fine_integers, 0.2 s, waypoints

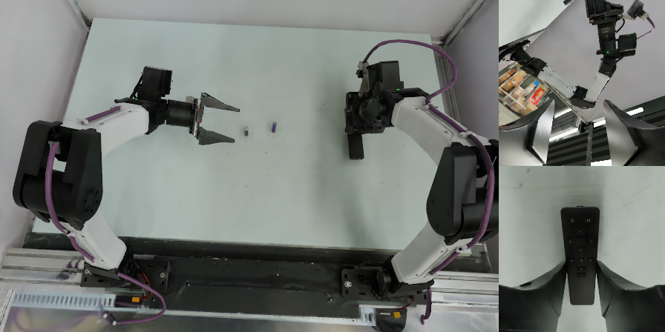R 399 -253 47, 42 4 -91, 6 -100 -1, 38. L 329 75 167, 3 -97 -26, 79 -14 59, 63. Camera -27 21 821, 36 1 -93, 5 -100 1
39869,-25305,4747,-30409,-806,-6702,3793,32873,7471,16716,16765,8497,-6140,6319

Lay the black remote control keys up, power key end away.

38562,-26091,2406,-30879,-192,-5493,0,32866,7472,16706,16765,8500,-6143,6374
